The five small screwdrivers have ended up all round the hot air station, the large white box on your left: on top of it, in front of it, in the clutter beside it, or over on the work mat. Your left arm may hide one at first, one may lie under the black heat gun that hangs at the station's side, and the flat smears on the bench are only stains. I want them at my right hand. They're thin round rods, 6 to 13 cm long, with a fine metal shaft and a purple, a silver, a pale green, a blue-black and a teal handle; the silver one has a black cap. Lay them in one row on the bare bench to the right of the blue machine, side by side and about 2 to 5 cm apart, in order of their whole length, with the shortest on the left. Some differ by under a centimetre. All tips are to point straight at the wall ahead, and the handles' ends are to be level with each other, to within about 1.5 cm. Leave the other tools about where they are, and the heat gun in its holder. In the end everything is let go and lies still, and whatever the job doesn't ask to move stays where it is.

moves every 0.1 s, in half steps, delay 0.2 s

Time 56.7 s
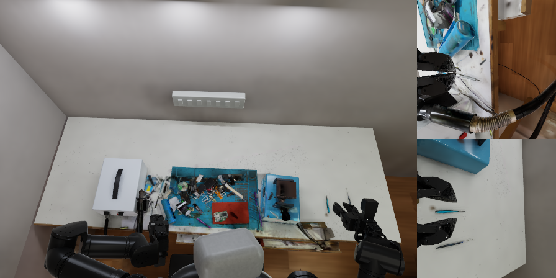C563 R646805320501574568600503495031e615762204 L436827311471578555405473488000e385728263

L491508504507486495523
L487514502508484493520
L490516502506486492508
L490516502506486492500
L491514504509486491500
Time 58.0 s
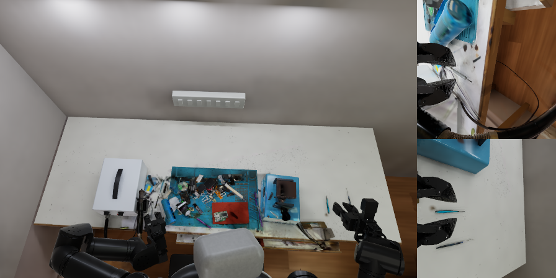C563 R646805320501574568600503495031e615762204 L430835315468576557406483470023e387733264

L497506501
L498504499501500498500
L503504499503500495493
L503504499502498492493
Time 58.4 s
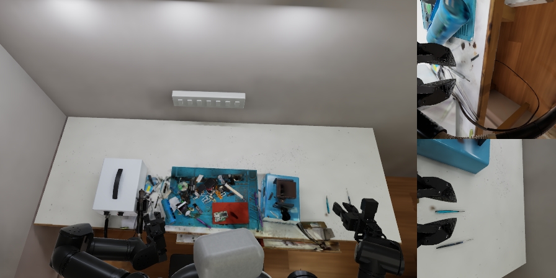C563 R646805320501574568600503495031e615762204 L430836315468576557406483470023e387733264

L504504497502498492493
L507502499502500492500
L510502498502500492500
L511502497503500490500
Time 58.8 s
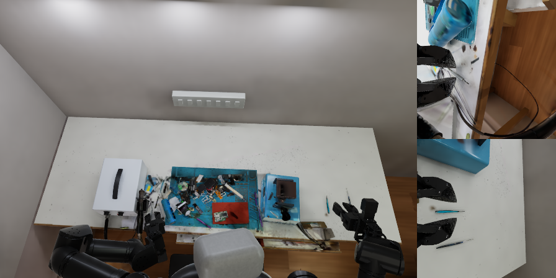C563 R646805320501574568600503495031e615762204 L431836316472576558405489470016e386733263

L508502497501500494500
L506502497500500496500
L510502498503500495500
L508502497
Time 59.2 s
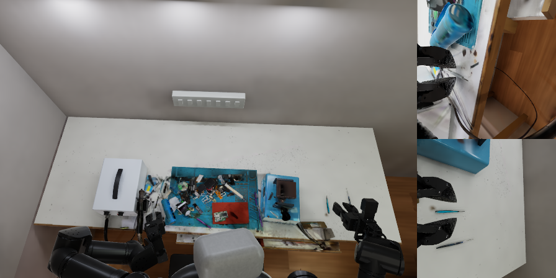C563 R646805320501574568600503495031e615762204 L432837316476577559405494470016e386733262

L506504497500500496500
hold
hold
hold
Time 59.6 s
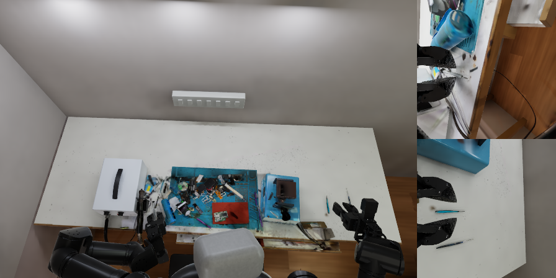C563 R646805320501574568600503495031e615762204 L434837315478577560405497469016e386733262

hold
L500502500500506500495
L500502500500512500495
L497502501499508502486
L496502498499502502488
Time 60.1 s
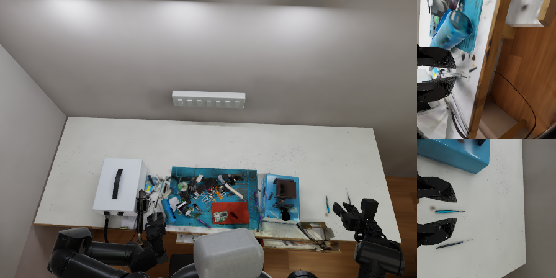C563 R646805320501574568600503495031e615762204 L434837315480577561404498472013e386733261

L498502499500500500494
L498502499500500500495
L498502499500500500495
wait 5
L500494500
L502488501
L508472497
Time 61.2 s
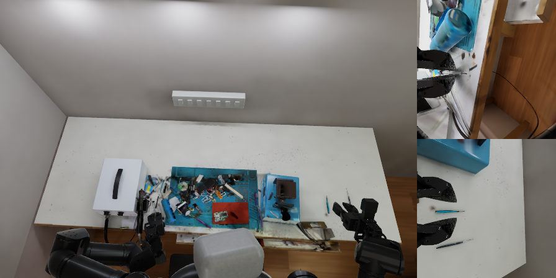C563 R646805320501574568600503495031e615762204 L434837316482577561403497474006e385732260

L515460497
L527442496
L534430495
L542420497
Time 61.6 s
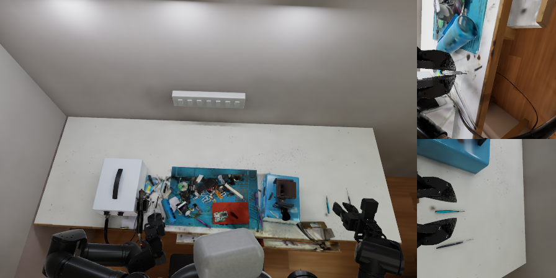C563 R646805320501574568600503495031e615762204 L435832314481577560403496474006e384730259

L545420496
L530448502
L515478506
L501494503
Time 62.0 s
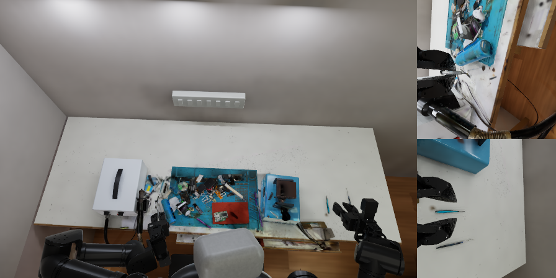C563 R646805320501574568600503495031e615762204 L442819312481577560404497474006e382727257

L501494503
L504494502
L504494502
L504496502
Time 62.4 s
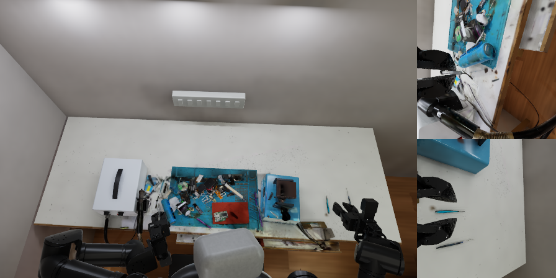C563 R646805320501574568600503495031e615762204 L442818312481577561403497474006e382726257

L501498503
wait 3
L518494514503506499495e503500508
L567474549512524495495e512502529
L636444589526548489495e523502559
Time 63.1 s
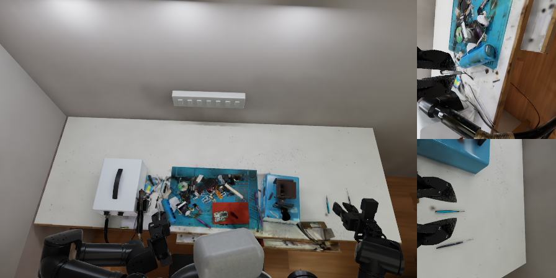C563 R646805320501574568600503495031e615762204 L443817313482577561403497475006e383726258

L695408614538568488495e539496588
L742376607546586490495e556482608
L774348581552600496495e574462622
L778338538557608507495e591436624
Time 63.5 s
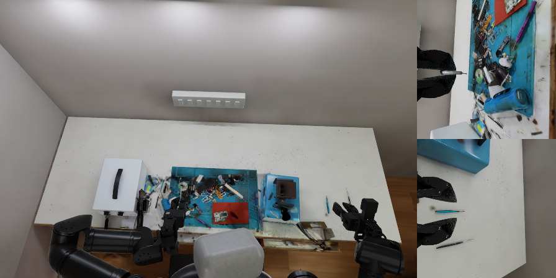C563 R646805320501574568600503495031e615762204 L475804330514564576401506514006e389725271

L765344490560610518495e605410618
L732370450560606532495e617386600
L689406428558600544495e623370576
L641438429558588553495e624364547
